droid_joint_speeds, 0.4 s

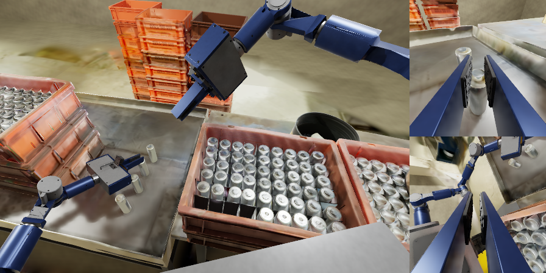R joints 9 76 0 -53 146 80 7, 469 -27 446, -28 75 -60, 37 -50 -79, 8. L joints -103 -90 100 -75 -70 43 75, 662 153 79, 60 -75 -29, -78 -63 0, 14. Torso joints 549. Base. Head -12 46. Camera 118 -12 721, 69 -14 -71, -20 -98 1

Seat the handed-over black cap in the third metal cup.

[0.00, 0.00, 0.00, 0.00, 0.00, 0.00, 0.00, 0.82, 0.00, 0.00, 0.00, 0.00, 0.00, 0.00, 0.00, 0.66, 0.000, 0.000, 0.000, 0.000, 0.00, 0.00]
